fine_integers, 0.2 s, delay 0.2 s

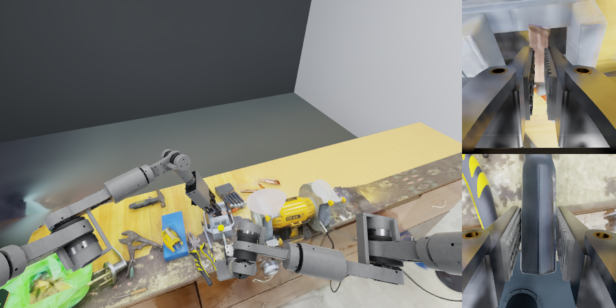R 375 1 34, 42 8 -90, 21 -98 1, 24. L 582 52 36, 5 -41 -91, 99 15 -1, 7. Base. Camera 56 -2 761, 77 0 -64, 0 -100 0
37460,102,3446,-30130,-3197,-6748,2365,58164,5204,3606,18235,21146,-4080,716,0,0,0

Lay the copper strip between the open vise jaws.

37423,319,3469,-30115,-3195,-6673,1638,58357,5563,3671,18238,21170,-4018,556,-1,0,3
